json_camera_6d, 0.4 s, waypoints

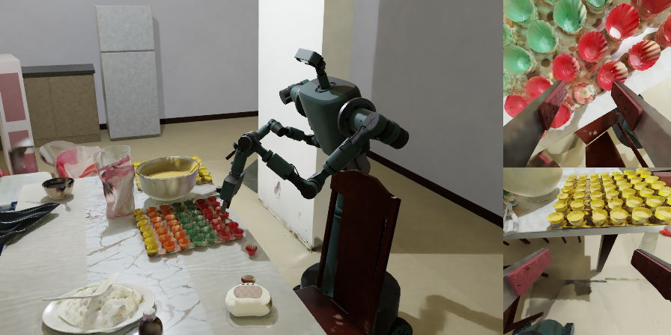R -105 -38 2310, -75 66 -6, -32 -28 91, 86. L -102 157 1773, -28 89 37, 24 -30 92, 47. Camera 827, 0 -94 -34
{"right": {"position": [-0.105, -0.038, 2.310], "rotation": [-0.578, -0.700, -0.420, -0.317, -0.281, 0.906], "gripper": 0.086}, "left": {"position": [-0.102, 0.157, 1.773], "rotation": [-0.928, -0.349, 0.131, 0.244, -0.302, 0.922], "gripper": 0.047}}

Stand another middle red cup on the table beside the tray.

{"right": {"position": [-0.105, -0.038, 2.310], "rotation": [-0.578, -0.699, -0.420, -0.319, -0.280, 0.905], "gripper": 0.086}, "left": {"position": [-0.105, 0.137, 1.806], "rotation": [-0.885, -0.389, 0.258, 0.390, -0.314, 0.865], "gripper": 0.048}}
